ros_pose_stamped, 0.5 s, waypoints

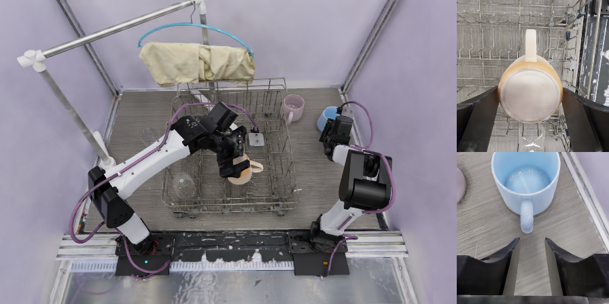R 416 -426 76, 78 -32 -54, -37 -93 1, 37. L 215 -28 234, 1 -64 -77, -100 -3 1, 85. Camera -161 -8 953, 50 1 -87, -1 -100 -2
right_pose: {position: {x: 0.4156, y: -0.4261, z: 0.0759}, orientation: {x: 0.862, y: -0.164, z: 0.470, w: 0.095}}
right_gripper: {position: 0.0371}
left_pose: {position: {x: 0.2145, y: -0.0285, z: 0.2335}, orientation: {x: 0.676, y: -0.653, z: 0.244, w: 0.241}}
left_gripper: {position: 0.0848}

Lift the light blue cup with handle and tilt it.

right_pose: {position: {x: 0.4242, y: -0.4241, z: 0.0812}, orientation: {x: 0.855, y: -0.169, z: 0.480, w: 0.097}}
right_gripper: {position: 0.0375}
left_pose: {position: {x: 0.2145, y: -0.0284, z: 0.2334}, orientation: {x: 0.676, y: -0.653, z: 0.244, w: 0.241}}
left_gripper: {position: 0.0437}
